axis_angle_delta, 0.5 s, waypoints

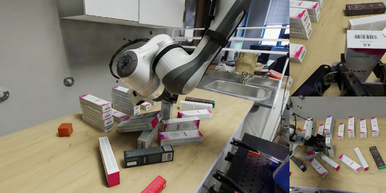R 476 29 112, 14 -82 -56, -98 -17 0, 46. Camera 135 569 365, 62 -70 -35, -75 -66 2

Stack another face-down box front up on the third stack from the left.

position: 3.1 0.7 9.3; rotation: 0.62 -0.50 -0.60 27.4; gripper: 0.6
